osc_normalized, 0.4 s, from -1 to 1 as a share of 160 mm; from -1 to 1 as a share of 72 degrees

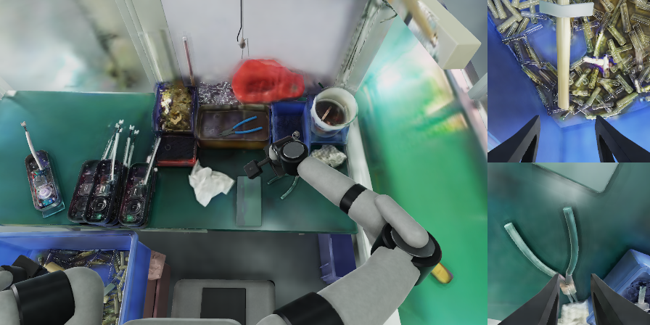R 467 -208 309, 6 -13 -99, 91 41 0, 26. L 134 466 277, 0 1 -100, -91 42 0, 47. Camera 79 -97 1108, 46 1 -89, 1 -100 0

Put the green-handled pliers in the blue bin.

[0.020, -0.056, -0.280, -0.001, 0.001, -0.003, 0.38, 0.000, 0.000, 0.000, 0.000, 0.000, 0.000, -0.07]
